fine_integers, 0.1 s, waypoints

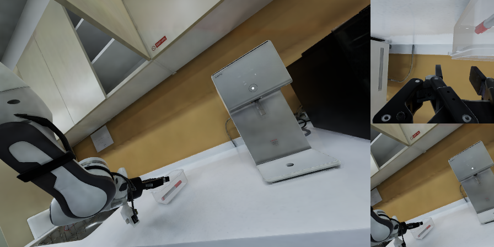R 577 130 105, 85 -39 -36, 41 91 -2, 44. Camera 137 -256 274, 93 36 3, 34 -83 -45
57729,12983,10483,3936,19135,-3014,4413

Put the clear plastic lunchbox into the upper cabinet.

59068,13167,8045,3940,19066,-2687,4416
